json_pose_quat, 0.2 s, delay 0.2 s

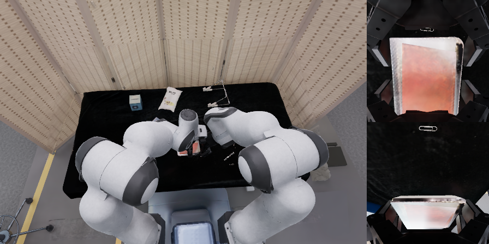R 387 -33 117, -4 67 -74, -100 -7 0, 83. L 385 7 119, 0 0 -100, -100 -6 0, 85. Camera -84 25 1148, 53 1 -85, -2 -100 -2
{"right": {"position": [0.387, -0.033, 0.117], "rotation": [0.247, -0.681, 0.638, 0.263], "gripper": 0.083}, "left": {"position": [0.385, 0.007, 0.119], "rotation": [0.002, 0.729, -0.684, 0.001], "gripper": 0.085}}

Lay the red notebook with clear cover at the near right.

{"right": {"position": [0.379, -0.085, 0.109], "rotation": [0.246, -0.681, 0.637, 0.264], "gripper": 0.065}, "left": {"position": [0.385, 0.009, 0.138], "rotation": [0.002, 0.728, -0.686, -0.001]}}
